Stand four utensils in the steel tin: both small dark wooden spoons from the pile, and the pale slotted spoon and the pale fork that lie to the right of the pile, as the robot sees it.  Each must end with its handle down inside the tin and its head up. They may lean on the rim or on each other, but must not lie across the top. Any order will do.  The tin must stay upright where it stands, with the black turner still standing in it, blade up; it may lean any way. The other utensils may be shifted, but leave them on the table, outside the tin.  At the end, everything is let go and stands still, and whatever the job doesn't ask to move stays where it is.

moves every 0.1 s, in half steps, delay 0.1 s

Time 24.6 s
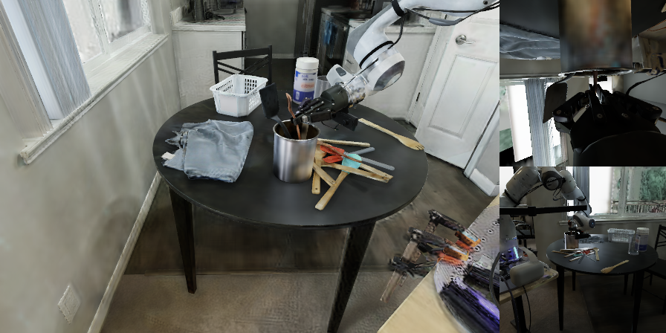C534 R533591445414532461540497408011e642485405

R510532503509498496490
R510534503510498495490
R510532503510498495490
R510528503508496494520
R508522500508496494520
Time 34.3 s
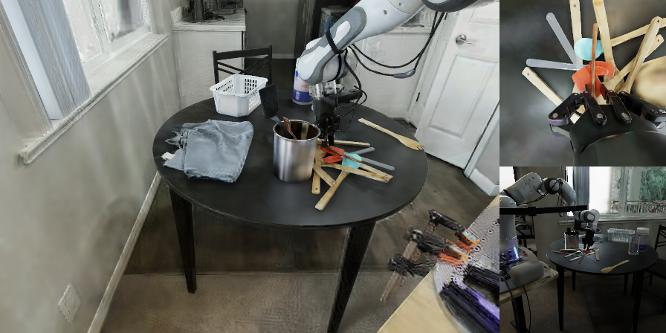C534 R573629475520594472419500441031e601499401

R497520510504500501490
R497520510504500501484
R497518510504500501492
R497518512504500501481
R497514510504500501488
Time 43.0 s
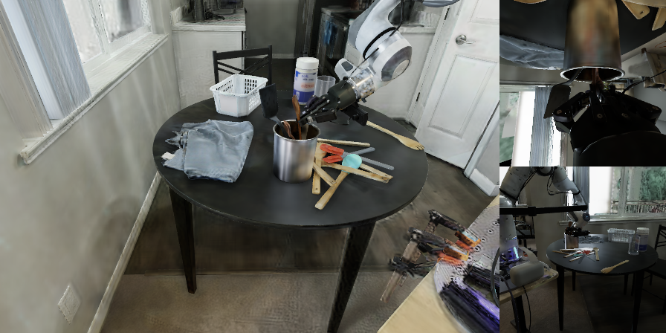C534 R537592446416548475530504405010e627470393

R487512546502506509491
R485506544504506509491
R485506544504506509491
R485508544504506509491
R485506544504506509491
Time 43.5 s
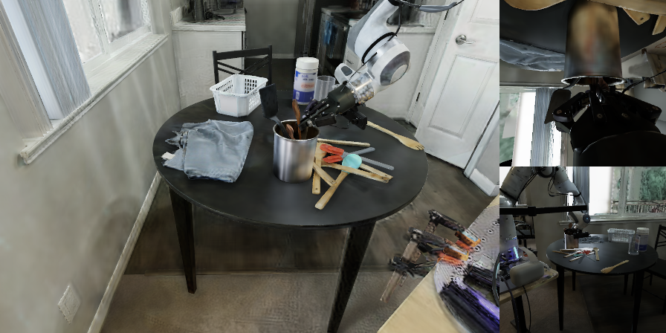C534 R538596446416548475530503405010e626472395

R485502544504506509521
R485498544502506509521
R485494544502506509521
R485492544502506509511
R488494536502506509500
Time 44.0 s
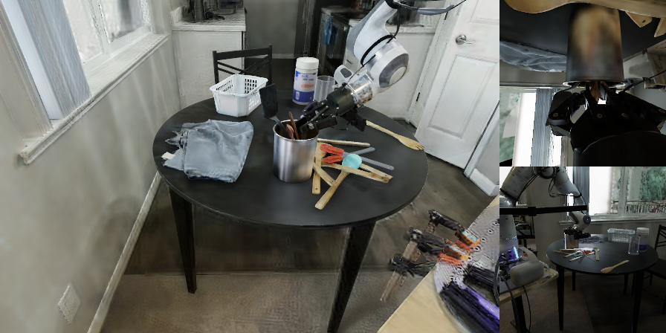C534 R537597448416548476529504405030e626473396

R491496524502504509500
R495498511
R496496501
R497494495
R497492495
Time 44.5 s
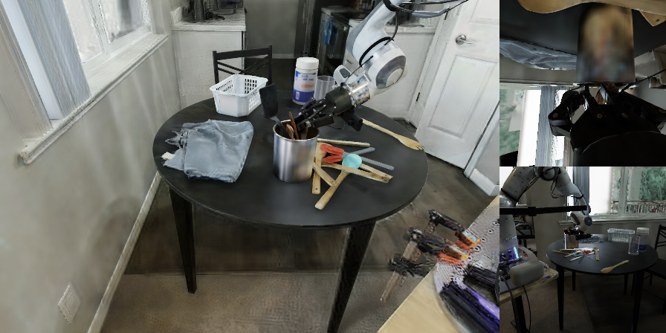C534 R536597452413545479527506404031e627476398

R497492495
R499494496
R501496496
R503496497
R503498497
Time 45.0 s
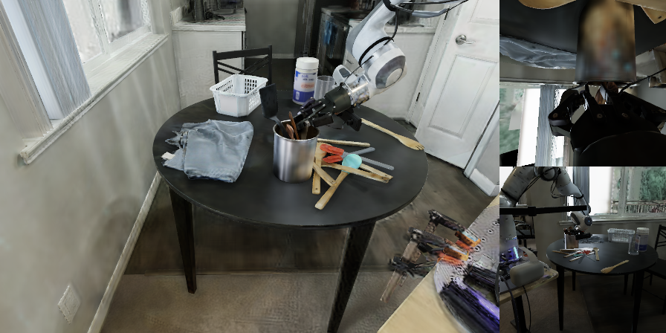C534 R536596452413544478527506404031e627476398

R503498497
R503498497
R503498497
R503498497
R503498497
R501498496
R502498494
R502500494
R501500496
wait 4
R507496504500502494500
R515490506499502487500
R532478520499506473500
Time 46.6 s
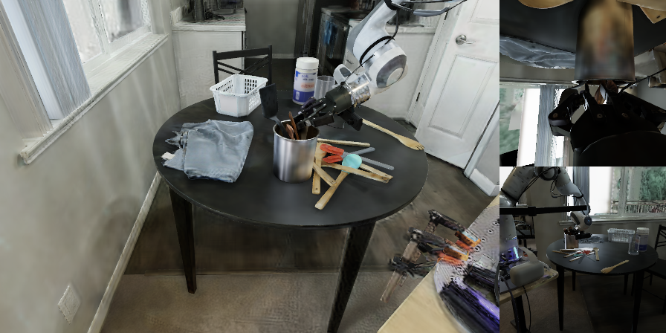C534 R536595452413545478527506404031e627475397

R548472530499510458500
R560472544500514448500
R564472552502516442500
R563482557501516440500
R561494563501516438500
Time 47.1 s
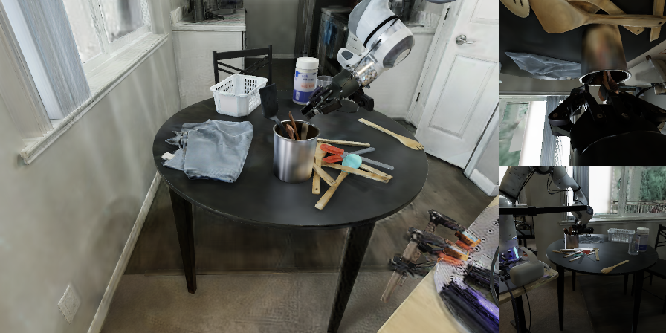C534 R546590460427566484521500402031e625467390

R557508570501518440504
R552516579502518440500
R548526588502518442505
R544532594502518442500
R539542596504518443500
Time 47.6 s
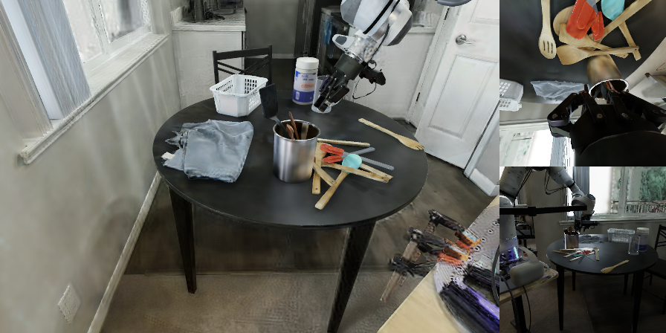C534 R557590469451587489512494401035e620465385

R536552600504518443500
R533562597504518443500
R533566595504518443500
R532570592502516440500
R532572590502516440500
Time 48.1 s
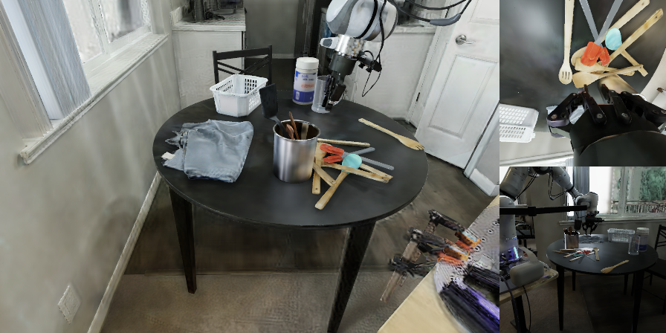C534 R567596482482598493499493400036e612471389

R531576588503516438500
R532580586505516439500
R531586580506514441500
R527588574508512444500
R514572560508508457500
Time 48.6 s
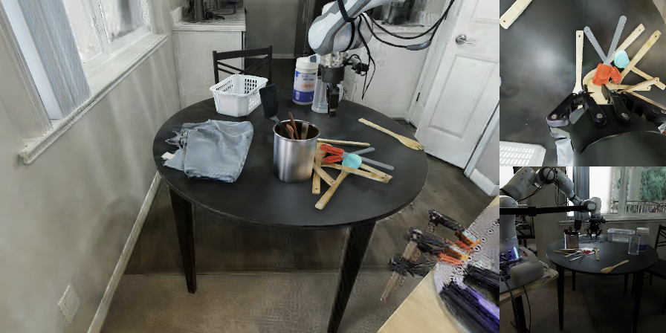C534 R576608491515599492487494401036e601487395

R507566550507504467500
R503560540507502477500
R503552534505502481500
R502546528507500483500
R499540525506500485500
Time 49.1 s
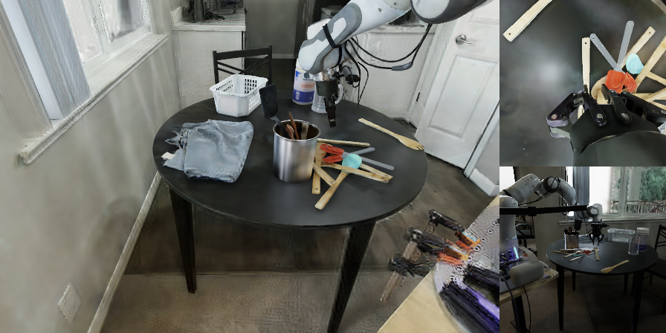C534 R580618496528596491483496402036e597501399

R496530522506500487500
R495526519505500489500
R495526519507498490500
R495528517507498491500
R496530515507498491500
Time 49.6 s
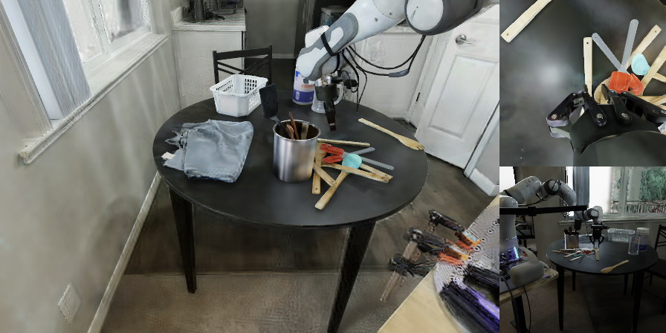C534 R581623496530595491482496402036e596505401

R495532517507498491500
R493526519507498491500
R491522523509498492500
R491518523508498494500
R490514522508498494500
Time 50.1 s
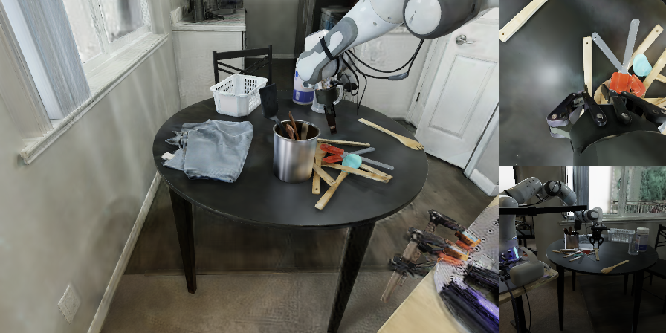C534 R581625496531595491482496402036e596506401

R490514522508498494500
R490514520508498494500
R491514518506498493500
R490512514505498495500
R491506508
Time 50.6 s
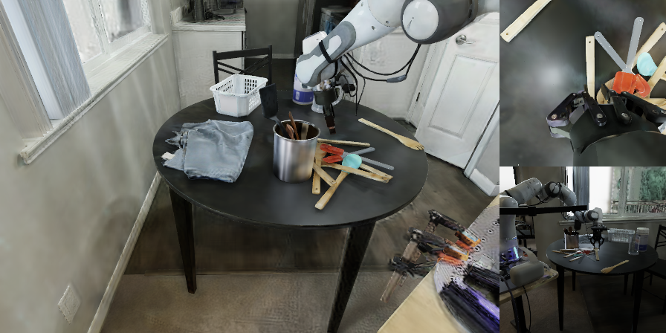C534 R581626498533594493482499402036e596509401

R495500503
R499496502
R502494501
R504496499
R503498497
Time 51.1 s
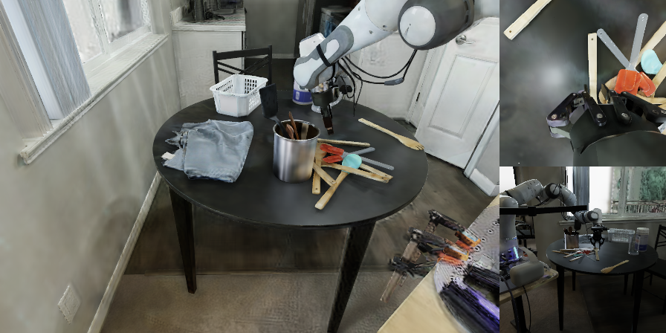C534 R580627499534594495483501401036e595511401

R502498494
R500498494
R500498494
R502498494
R502498494
R502498494
R506512493
R509524492499500502500
R510540493
R512550493
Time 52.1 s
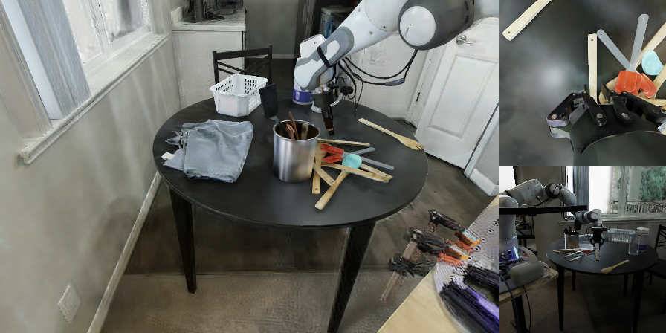C534 R581628498535594494483501402036e595511401

R507548496
R504542499
R499532502
R497526503
R496520505
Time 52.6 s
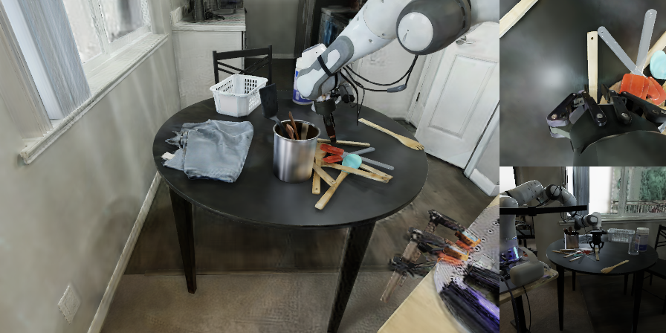C534 R583634497535593495483501401036e595513402

R494516507
R494514507
R494514507
R494514507
R494514507
R494514507498502506490
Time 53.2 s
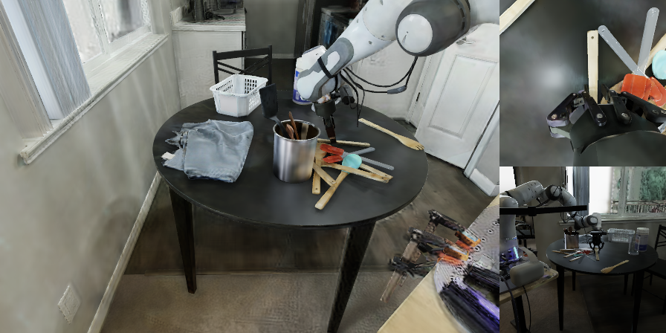C534 R584636497535593495484501401036e595514402

R494512507498502506490
R494508507499502504487
R495504505
R496504501499500502475
R497504497498500501479
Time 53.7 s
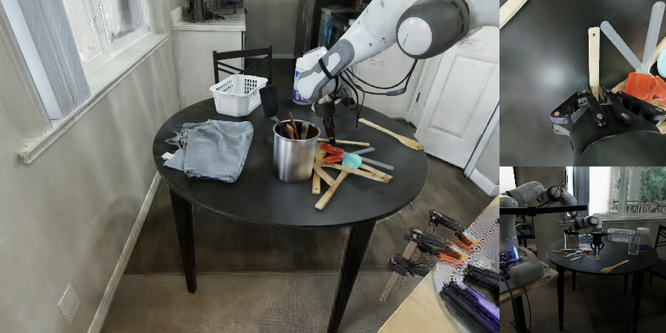C534 R583637498533594495483501402022e596515403

R497504495498500499479
R498504493498500499480
R500504494
R500504494
R500504494
R500504494
R500504494
R500496494
R498488493
R495460495
R491432495
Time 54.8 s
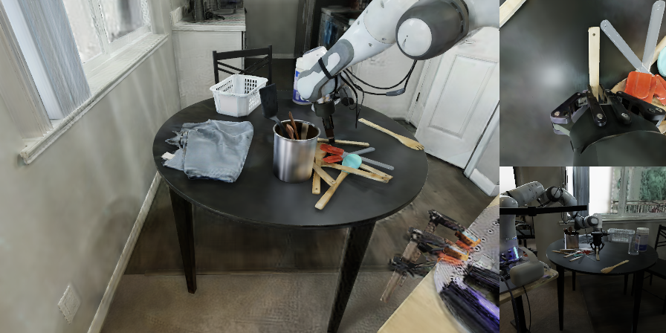C534 R583637498533594494482500402021e596515403

R486392498
R483356501
R487356501
R496372499
R508412494
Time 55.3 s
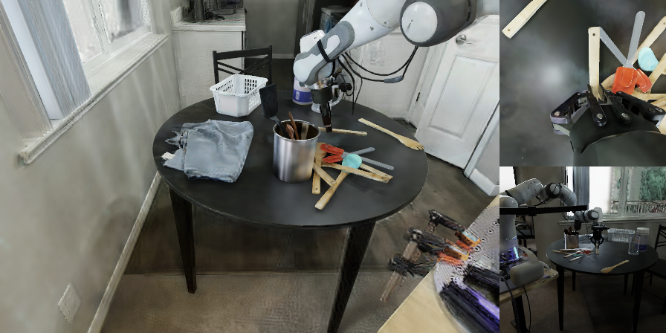C534 R578623499531595493481499402021e596509401

R517446492
R524468490500496494490
R524476490500496494490
R523474492500496494490
R521472493502496494490
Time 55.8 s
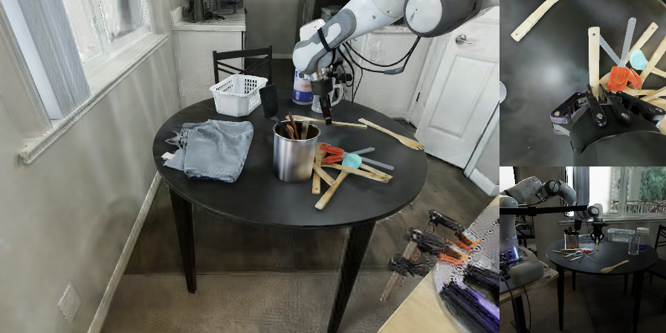C534 R577617499531595493481499402021e596505401

R521472493502498494490
R517478492
R513490491
R509500492
R505508497
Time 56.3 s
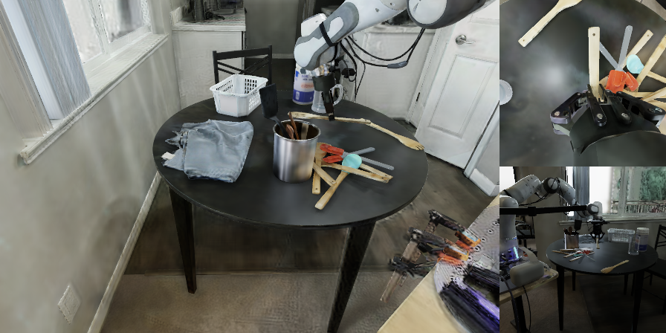C534 R579613498533594493482499402021e596502399

R501508502
R498506506
R497504510
R495504509
R498504508
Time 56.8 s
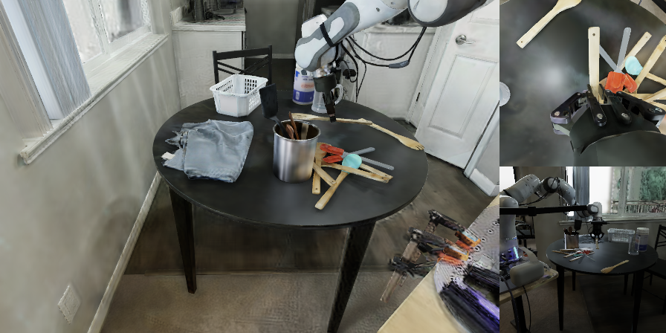C534 R580614497533594493482499402021e596501399

R498504506
R499504504
R499504504
R499504504
R499504504
R499502504
R499502504
R499500504
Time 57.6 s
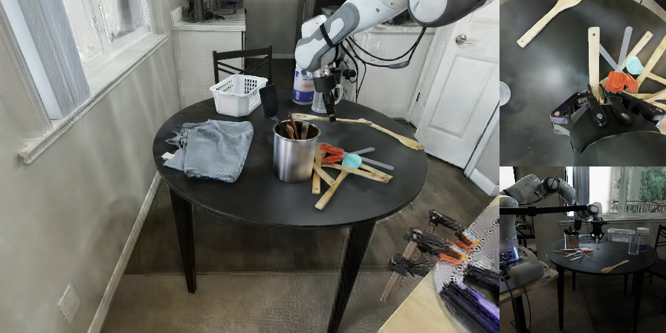C534 R579614498533594494482500402021e596501399

R499500504
R499500504
hold
hold
hold
hold
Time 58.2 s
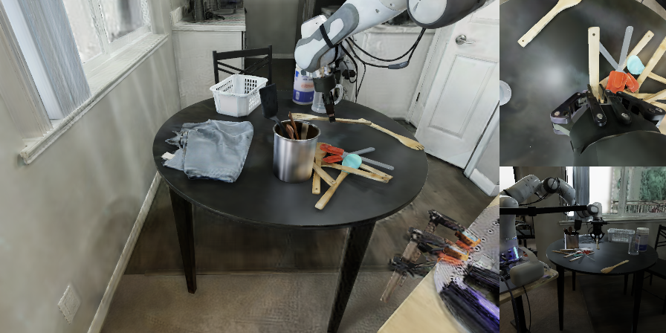C534 R579614498533594494483500402021e596502399

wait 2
R499486498496498505490
R497474497495494509490
R491442493490486520490
R485414485487478532490
R477390471482472543490
R475374455478470548490
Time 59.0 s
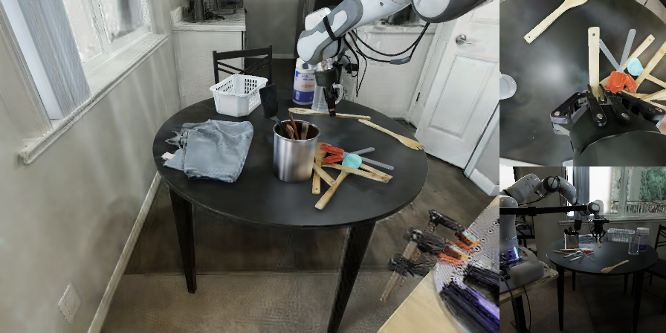C534 R579608501528596495489498401021e598498399

R472370438476468549490
R470372425473466551490
R463380417473466551490
R461386412476466549490
R455390408477464550490
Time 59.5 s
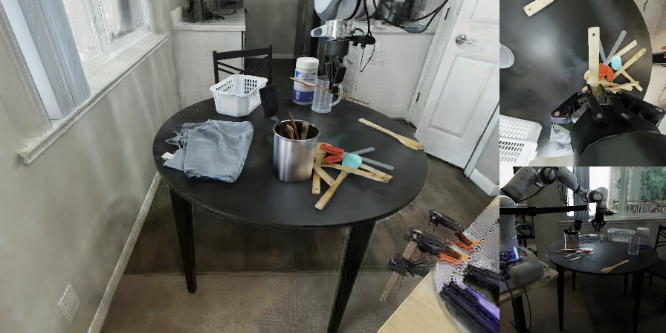C534 R575586497502599486510486402021e609484397

R454394406477464550490
R449396400477464550490
R448400400478464548490
R444406397480464548490
R442410396480464548490
